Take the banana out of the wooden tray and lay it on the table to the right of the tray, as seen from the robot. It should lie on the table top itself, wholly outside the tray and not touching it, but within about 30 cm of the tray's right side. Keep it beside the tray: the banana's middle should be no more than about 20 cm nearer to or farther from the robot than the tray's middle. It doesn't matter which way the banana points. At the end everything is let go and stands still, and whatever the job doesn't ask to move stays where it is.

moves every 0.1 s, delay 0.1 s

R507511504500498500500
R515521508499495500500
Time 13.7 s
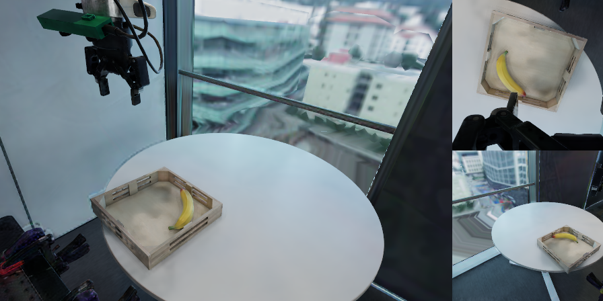C528 R444556391500600505408498540084e380463289

R529541515499490500500
R542558520499487500500
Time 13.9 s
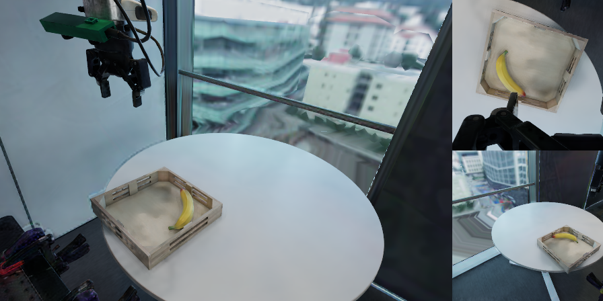C528 R445558392500600505408498538084e381463291

R550570523498485499494
R554576524497483499494
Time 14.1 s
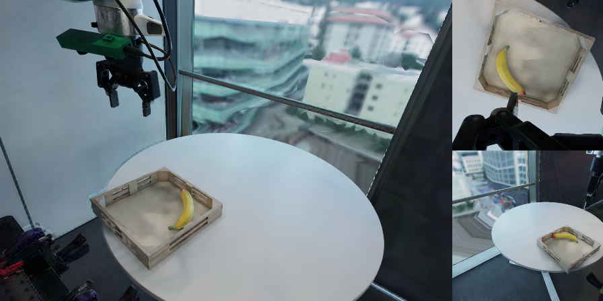C528 R449566394500600506406498533084e386462297

R554577526497483499492
R554576528497482499500
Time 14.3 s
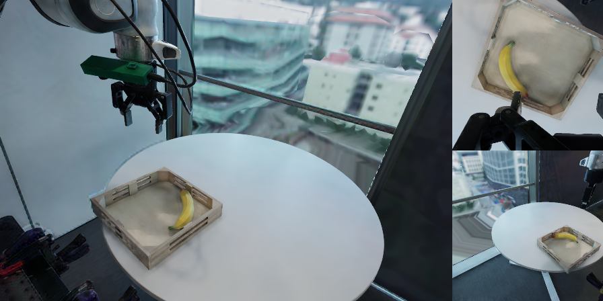C528 R456578397499600505403498526078e392462306

R553576528497482499495
R551577528498482499500
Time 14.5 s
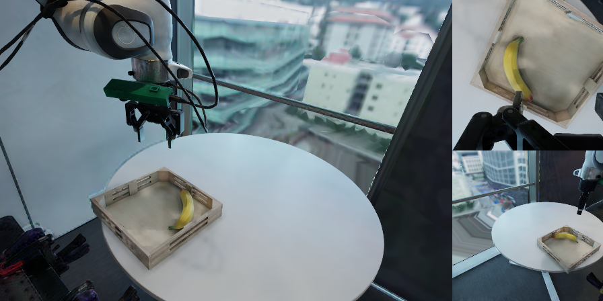C528 R462589400500600503402499517075e399463316

R548580527498483499500
R545582526499483500500
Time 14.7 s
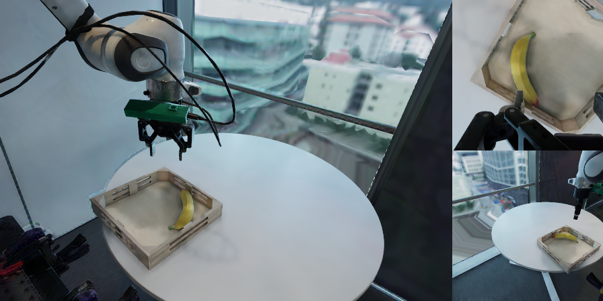C528 R468600402500600501400500509072e407467326

R538581523499485500500
R532579521500486500500
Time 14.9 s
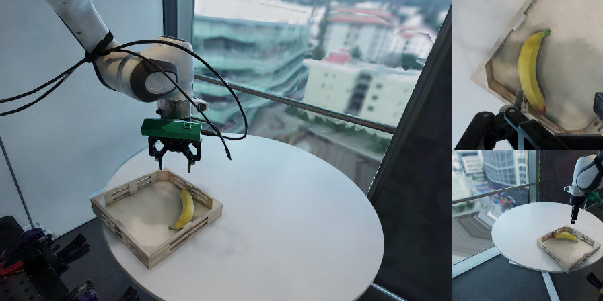C528 R474611405500600500400500501072e413472335

R522564518500491500500
R515550516501494501500
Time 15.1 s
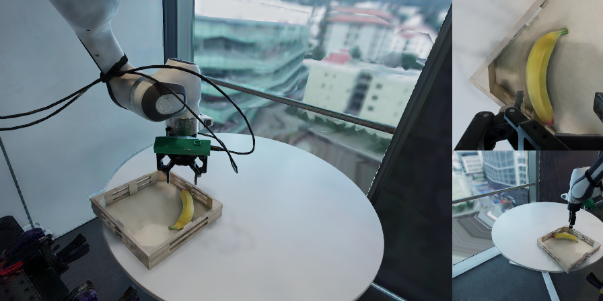C528 R477623406501600498400501494072e419479342

R510529514502497501500
R508512512503498500500
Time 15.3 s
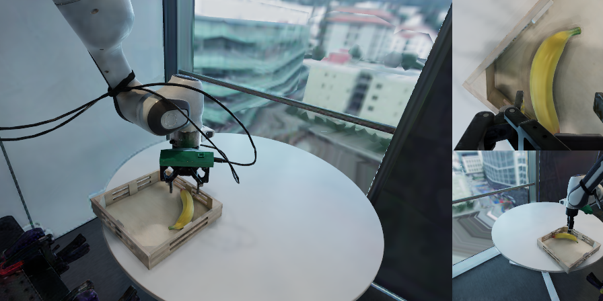C528 R479631407500600497400500492072e423484347

R506502510
R505497508
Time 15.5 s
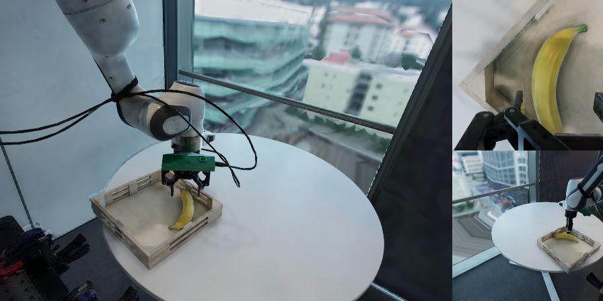C528 R479634408500600498400500491072e424486348

R504497506
R503497505
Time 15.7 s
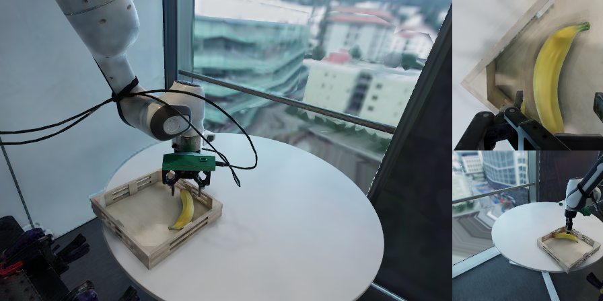C528 R480634409501600498400500491072e424486348

R502498504
R501499502
